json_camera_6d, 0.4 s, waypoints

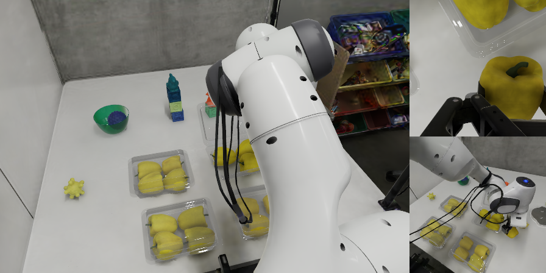R 299 53 1108, -1 74 67, 21 -65 72, 62. Camera 860, 0 -75 -66
{"arm": {"position": [0.299, 0.053, 1.108], "rotation": [-0.977, -0.154, 0.150, 0.215, -0.655, 0.725], "gripper": 0.062}}

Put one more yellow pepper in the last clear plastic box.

{"arm": {"position": [0.140, 0.043, 1.050], "rotation": [-0.983, 0.119, -0.137, -0.182, -0.649, 0.739], "gripper": 0.035}}
